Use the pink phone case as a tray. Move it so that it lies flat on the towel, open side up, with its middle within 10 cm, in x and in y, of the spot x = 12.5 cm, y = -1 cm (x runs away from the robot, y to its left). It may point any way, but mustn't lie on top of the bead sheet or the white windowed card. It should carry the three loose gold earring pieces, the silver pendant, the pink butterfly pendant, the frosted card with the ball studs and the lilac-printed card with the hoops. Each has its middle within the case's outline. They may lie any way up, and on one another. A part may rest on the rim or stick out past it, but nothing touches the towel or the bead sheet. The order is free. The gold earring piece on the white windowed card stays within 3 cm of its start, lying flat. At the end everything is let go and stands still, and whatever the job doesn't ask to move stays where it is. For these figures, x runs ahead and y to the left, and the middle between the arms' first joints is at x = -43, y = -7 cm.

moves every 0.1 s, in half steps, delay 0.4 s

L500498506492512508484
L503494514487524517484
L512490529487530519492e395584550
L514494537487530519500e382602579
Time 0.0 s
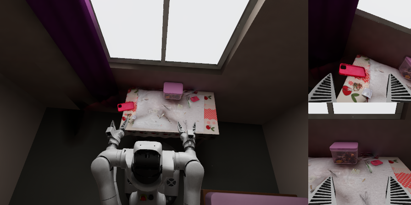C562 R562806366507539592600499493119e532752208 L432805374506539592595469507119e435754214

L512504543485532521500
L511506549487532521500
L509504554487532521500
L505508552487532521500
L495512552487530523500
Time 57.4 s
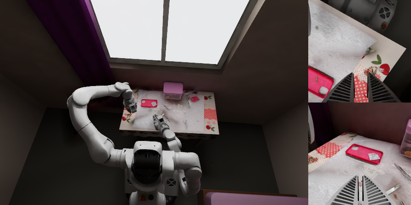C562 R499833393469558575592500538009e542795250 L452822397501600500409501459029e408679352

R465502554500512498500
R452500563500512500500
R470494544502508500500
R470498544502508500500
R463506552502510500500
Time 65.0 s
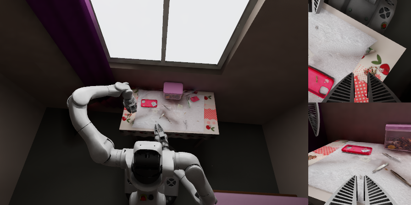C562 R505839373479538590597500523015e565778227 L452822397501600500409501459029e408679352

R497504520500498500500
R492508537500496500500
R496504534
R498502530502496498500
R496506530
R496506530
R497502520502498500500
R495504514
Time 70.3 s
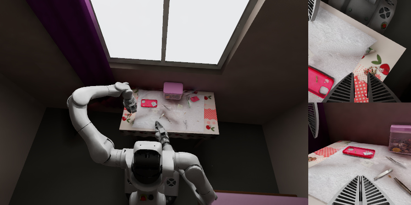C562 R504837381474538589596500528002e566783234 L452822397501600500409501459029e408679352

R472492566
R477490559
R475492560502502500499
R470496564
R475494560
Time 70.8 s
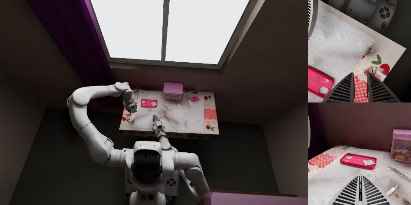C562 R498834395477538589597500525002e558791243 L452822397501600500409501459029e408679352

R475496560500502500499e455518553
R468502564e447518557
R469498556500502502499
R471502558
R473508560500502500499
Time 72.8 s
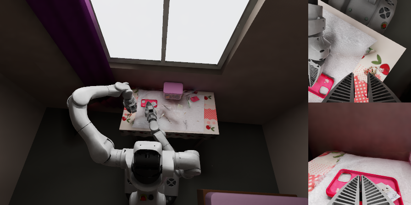C562 R485842430483539591598500518002e535800275 L452822397501600500409501459029e408679352

R494496502
R494496502
R494496502
R494496500
R496498500
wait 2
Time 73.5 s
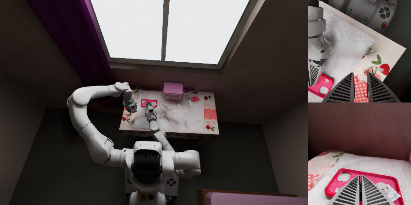C562 R485843430483538591598500518002e535800275 L452822397501600500409501459029e408679352

hold
hold
R500500500500500500514
R500500500500500500512
R500500500500500500510
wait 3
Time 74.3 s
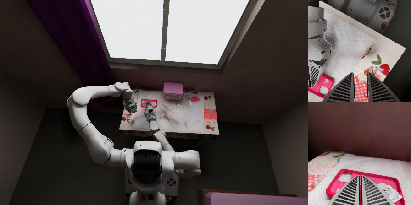C562 R484843430483538591598500518011e535800275 L452822397501600500409501459029e408679352

R500492500
R502486500
R508482498497486490500
R514482493495474480500
R534478494495470476500
R544476493495470476500
R556478491495470474500
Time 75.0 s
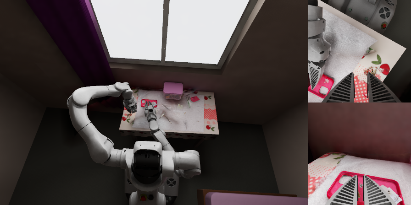C562 R483840430480539590597499523012e539800277 L452822397501600500409501459029e408679352

R561480488495470474500
R567484488495470474500
R567488488495470474500
R569490488495470474500
R569490488495470476500
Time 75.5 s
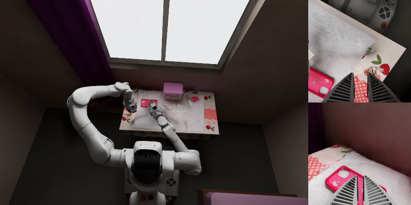C562 R492835427465549580585482549012e558799284 L452822397501600500409501459029e408679352

R572492490495470476500
R570492490497470474500
R570490492497470474500
R570494490495470474500
R572494494497472476500
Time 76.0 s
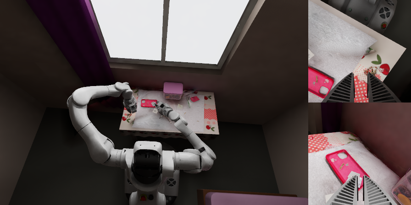C562 R506833422455561565563470572012e582790294 L452822397501600500409501459029e408679352

R570494494497472476500e547444523
R570496490497470476500
R568494492497470476500
R568494494497470476500
R566492494497470476500
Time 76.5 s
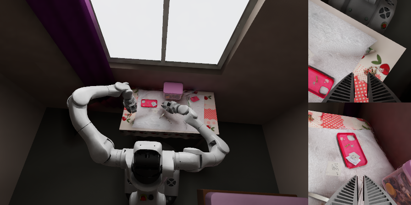C562 R520833418453574549534465587012e598776302 L452822397501600500409501459029e408679352

R566494494497470476500
R564494494497470476500
R564494494497470478500
R562494492497470478500
R562498492495470478500
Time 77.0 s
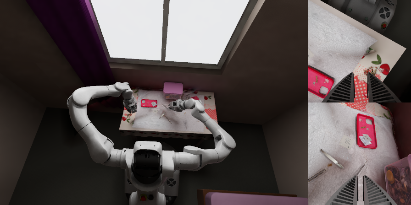C562 R535834413458585532501466594012e605766308 L452822397501600500409501459029e408679352

R560498493495470478500
R556498493497468478500e504466530
R556500491497468478500e506462530
R560490503499472478500
R550492503499476482500
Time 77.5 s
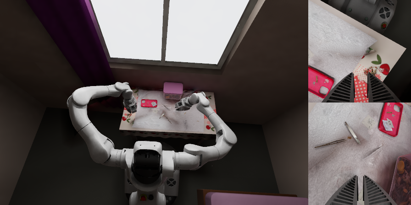C562 R551836409470594517469474592012e605760314 L452822397501600500409501459029e408679352

R532500498497480488500
R528496500499482488500
R524494505499482486500
R520494505499484488500
R517488511502488492500
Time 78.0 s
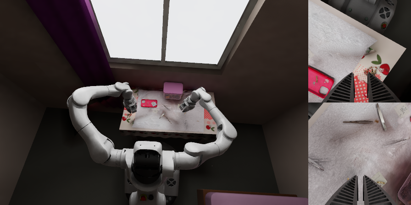C562 R563838405483598506445485582012e606754320 L452822397501600500409501459029e408679352

R508492508502494496500
R506498504500492494500
R508504500498488492500e497476518
R508500506500488492500e497474520
R507490514502488492500
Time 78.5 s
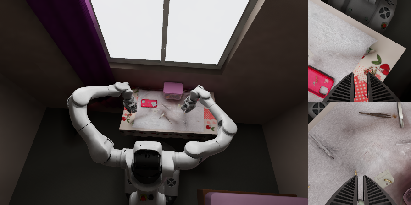C562 R568838405491600504434492575012e606749324 L452822397501600500409501459029e408679352

R505494510500488492500
R500500502500492496500
Re500490504
Re502490502
R498494506
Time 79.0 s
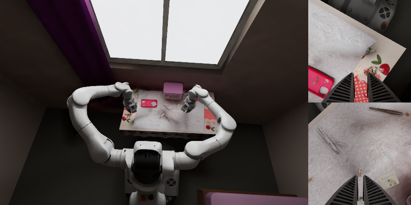C562 R570840404499600501426499568012e605746327 L452822397501600500409501459029e408679352

R496496504
hold
hold
hold
hold
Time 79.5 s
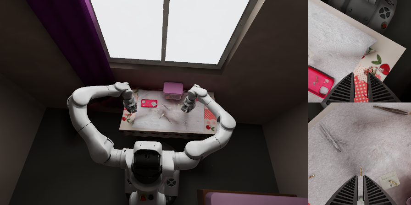C562 R570840404500600501425499566012e605745328 L452822397501600500409501459029e408679352

hold
R496510496
R494520492
R495524488
R499518490e502484504
R500516492e502478506
R499498510
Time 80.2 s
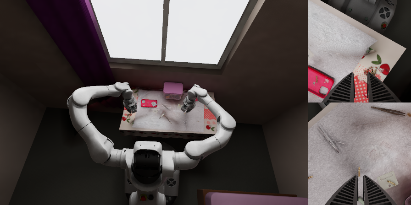C562 R569841405499600502426498567012e605744328 L452822397501600500409501459029e408679352

R496502506
R498508498
R500510498e498484508
R500512498e499480510
R500500500
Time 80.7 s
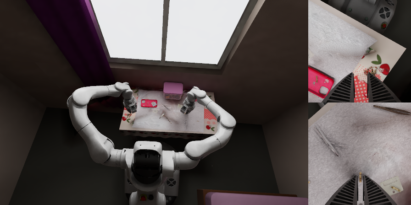C562 R569844403499600501426498567012e605743328 L452822397501600500409501459029e408679352

R500500500
R502500492
R502496494
R504490498
R504484500
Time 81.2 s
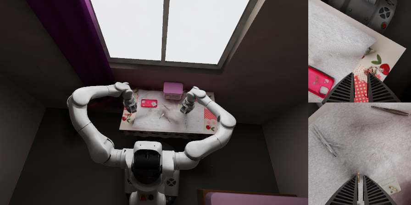C562 R568845403499600502426498567012e606742328 L452822397501600500409501459029e408679352

R508476508498500500500
R513472513e499472512
R509480512e501474510
R503484514
R498494506
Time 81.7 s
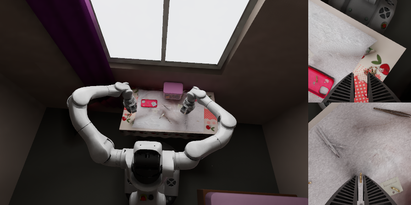C562 R569842402499600500426499567012e606741328 L452822397501600500409501459029e408679352

hold
hold
hold
hold
hold
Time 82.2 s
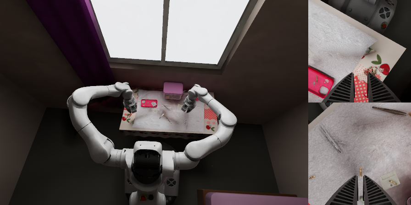C562 R570840404499600500426499567012e606738330 L452822397501600500409501459029e408679352

hold
R494508494
R489516491
R491518490
R497520490
R500520494500502498500e502484502
R500518494e502480504
R497496512
R496500508
R500508500
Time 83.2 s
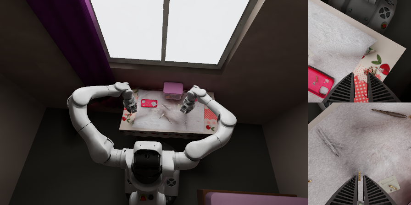C562 R569845401499600499426500567012e606738330 L452822397501600500409501459029e408679352

R502508500
R504508500e500484504
R504510498e500480506
R502500504
R502502504
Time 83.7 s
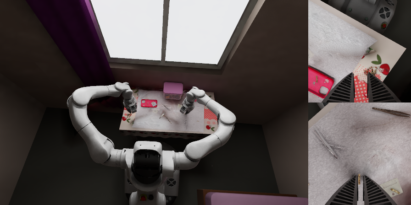C562 R568844403499600501426499567012e606736330 L452822397501600500409501459029e408679352

R502502502
R502502502
R502502502
R502502502
R502502502
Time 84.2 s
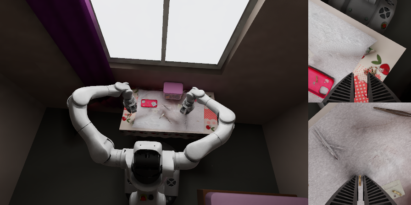C562 R568846402499600500426500567012e605734331 L452822397501600500409501459029e408679352

R502502502
R502502502
R502502502
R502502502
R502502502
R502502502
R502502502
R502502502
hold
R502500502
R502500502502500498494
R502502502502500498494
hold
R504500502500500500505
R504500500500500500505
R500500500500500500505
R500496500500500500505
R500492500500500500505
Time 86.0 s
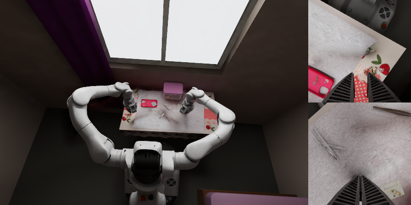C562 R568846402500600501426499567001e606734331 L452822397501600500409501459029e408679352

R500484502500500500505e502478502
R500478502500500500505e502472504
R499464512502500500505
R499460512502500502505
R500476506500500500505
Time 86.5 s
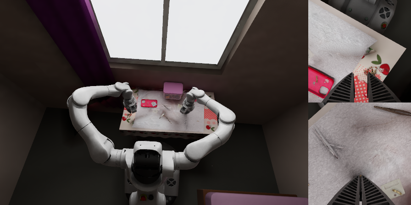C562 R569845401500600500426500567001e606733331 L452822397501600500409501459029e408679352

R500490502500500500505
R496496502500500502505
R496496502500500502505
R496496502500500502505
R498496502500500500505
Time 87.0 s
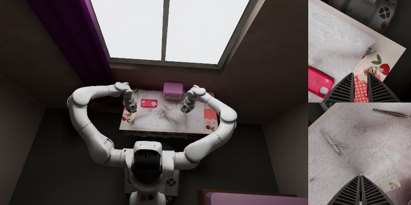C562 R569840403501600500426500567001e606729331 L452822397501600500409501459029e408679352

R498498502500500500505
R500498502500500500505
R500498500500500500505
R500500500500500500505
R498500500500500500505
R500500500500500500505
R498512498500500500515
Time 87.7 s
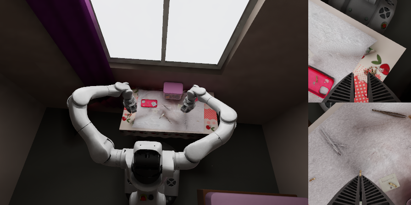C562 R569839403500600501426500567001e606729331 L452822397501600500409501459029e408679352

R496520496500500500515
R498522494500500500509
R502524494
R504524494
R504520494e496490506
R504516494e496486506
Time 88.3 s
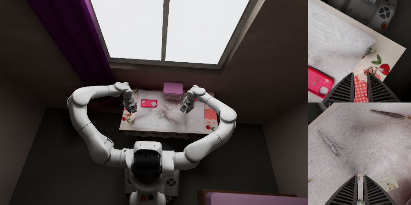C562 R568841403499600501426499567014e606729332 L452822397501600500409501459029e408679352

R500502508
R502504506
R504510500
R504510498
R504512496
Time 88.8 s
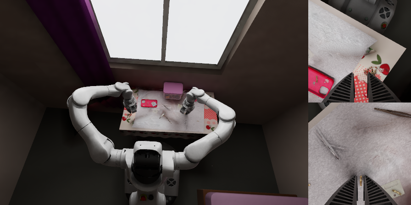C562 R568844403500600501426499567014e605729332 L452822397501600500409501459029e408679352

R504512494
R504512494e496492504
R504510496e496490506
R500500500
R500500500
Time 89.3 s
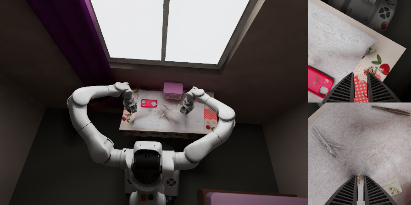C562 R568845403499600501426499567014e605729333 L452822397501600500409501459029e408679352

R506502494
R506500494
R504500496
hold
hold
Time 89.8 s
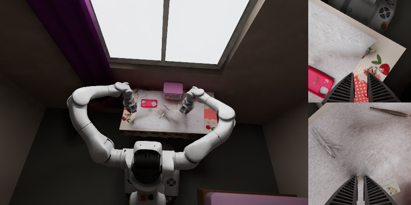C562 R567844403499600501426499567014e605728333 L452822397501600500409501459029e408679352

R504502500
R510502501500500500496
R514502503
R514504503
R510504501
R506506500
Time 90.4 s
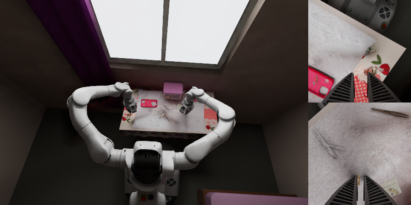C562 R567844403499600501426499567013e605728333 L452822397501600500409501459029e408679352

R504508498
R502510496
R502512496e496492506
R502512496e496490506
R498500504
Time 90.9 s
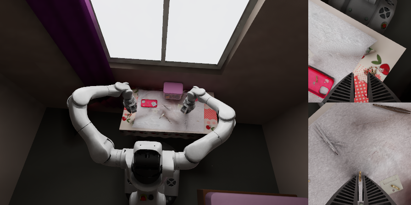C562 R569844404499600501426499567010e605728333 L452822397501600500409501459029e408679352

hold
R498504500
R498504500
R498504498
R500504496
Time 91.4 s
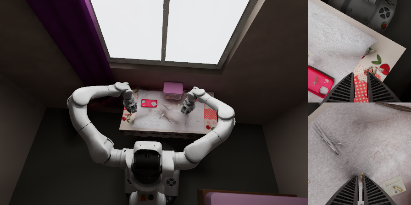C562 R570846403500600501426499567010e605727334 L452822397501600500409501459029e408679352

R500504496
R500504496
R498504498
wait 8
R498502500
hold
hold
hold
hold
hold
hold
R500502500
R500504500
hold
hold
hold
hold
hold
R502498500
R502494500
R502486500
R502478502
R504468508
R505462510
R503472510
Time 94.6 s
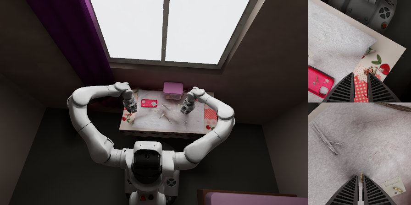C562 R569846403499600500426499567010e605727334 L452822397501600500409501459029e408679352

R499484510
R498490506
R500490506
R500490506
R500492506
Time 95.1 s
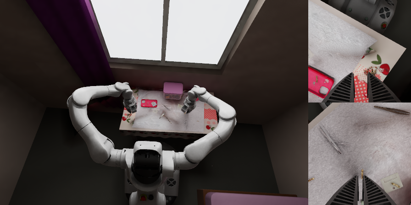C562 R570842403499600500426500567010e605725333 L452822397501600500409501459029e408679352

R498494504
R500496504
hold
hold
hold
R498510498500500500507
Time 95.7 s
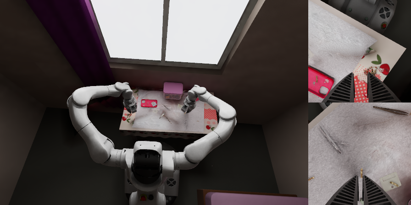C562 R570841404499600501426499567010e605725333 L452822397501600500409501459029e408679352

R496518496500500500507
R498520494
R500520494
R500520494
R502518494
R504516494
R504516496
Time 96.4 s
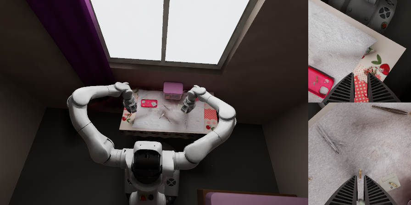C562 R569842404499600501426498567015e605725333 L452822397501600500409501459029e408679352

R504516496
R504516496
R504514494e496494506
R506514494e496492504
R502502504
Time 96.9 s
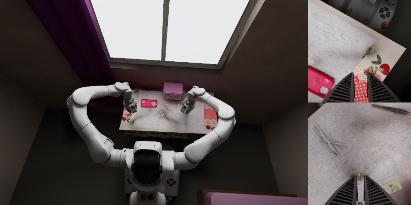C562 R569844404499600501426498567015e605726334 L452822397501600500409501459029e408679352

R500500500
R500500500
hold
hold
hold
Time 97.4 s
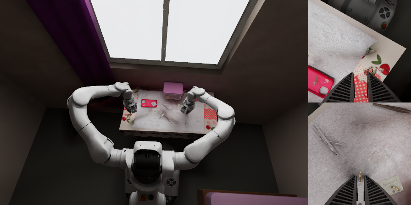C562 R569845404499600501426499567015e605726334 L452822397501600500409501459029e408679352

R502502496
R506502494
R506504496
R504506498
R504506498
R504508496
R504508496
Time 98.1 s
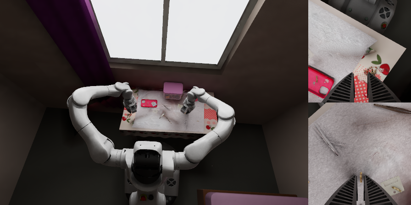C562 R569845403499600501426499567015e605726334 L452822397501600500409501459029e408679352

R504508496
R504508496
R506510496
R504508496
R502506498
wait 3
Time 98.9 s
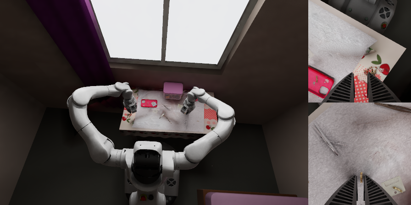C562 R570846403499600501426499567015e605727334 L452822397501600500409501459029e408679352

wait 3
R502504500
R502504500
R502504500
R502504500
R502504500
R502504500
R502504500
R502504500
R502504500
R502504500
R502504500
R502504500
R502504500
R502504500
R502504500
R502504500
R502504500
hold
R502502500
R502502500500502500491
R502502500500502500491
R502498498
hold
hold
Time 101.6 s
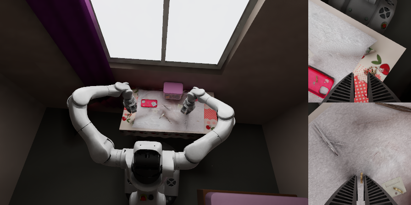C562 R570846403499600501426499567011e605727334 L452822397501600500409501459029e408679352

hold
R500494498
R500490500
R500482502
R498476502
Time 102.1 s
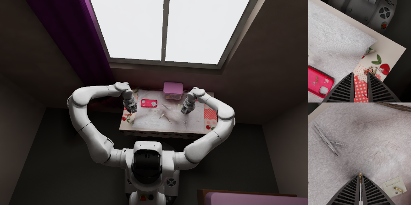C562 R570846403499600501426499568004e605727333 L452822397501600500409501459029e408679352

R498470504
R500466508
R500476508
R496488506
R496494504
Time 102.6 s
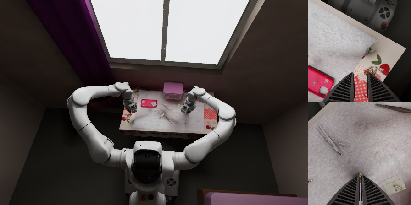C562 R571843403500600500426500568004e606725333 L452822397501600500409501459029e408679352

R496494504
R496494504
R496496504
R498496502
hold
hold
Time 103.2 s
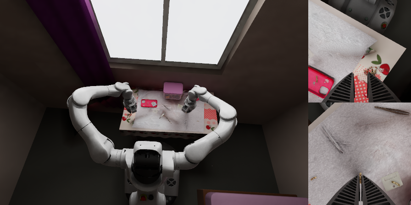C562 R571840403500600500426499568004e606724333 L452822397501600500409501459029e408679352

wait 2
R482490505500514504500
R465480512500530506500
R449480521500534506500
R439486524500530504500
R437492520498524504500
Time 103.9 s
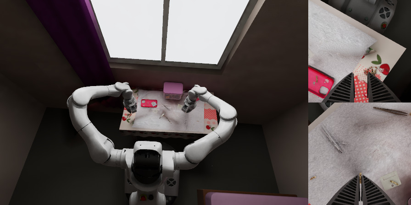C562 R569839404498600500429498570004e605724333 L452822397501600500409501459029e408679352

R437500516498522504500
R435502518498524504500
R431502518498526504500
R431504518498526504500
R433506520498524504500
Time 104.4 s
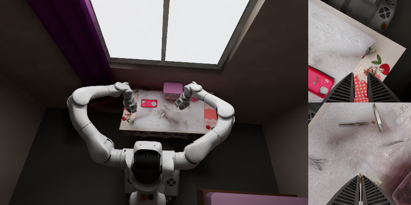C562 R555834410493600502449495586004e601723338 L452822397501600500409501459029e408679352

R433508520498524504500
R433508520498526502500
R431510518498526502500
R431510518498524504500
R433512518498524504500
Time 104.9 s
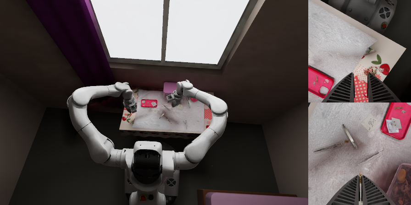C562 R537833416488599503470493595004e593725346 L452822397501600500409501459029e408679352

R433514518498526504500
R433516516496526504500
R435518516496524504500
R433520518498524502500
R433520516498526502500
